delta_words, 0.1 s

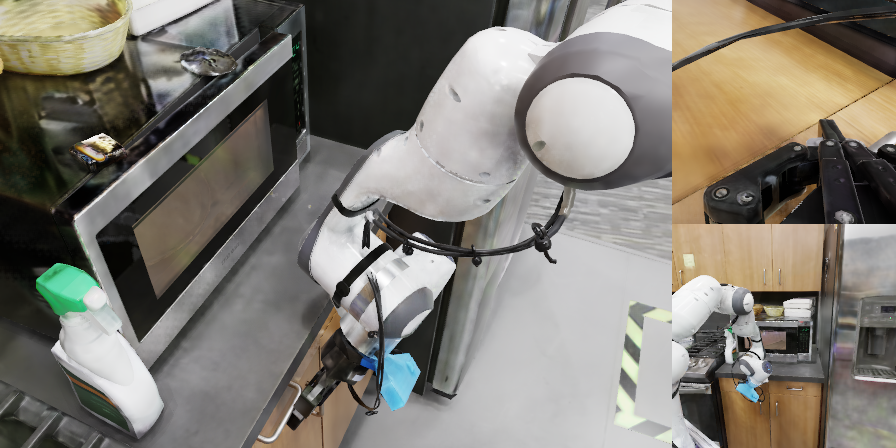R -64 827 418, -59 72 -37, -31 -62 -72, 0. Camera 705, 0 70 72, 100 0 0

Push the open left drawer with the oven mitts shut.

R left 10 up 14 away 10 cw 3 tipleft 2 open 1
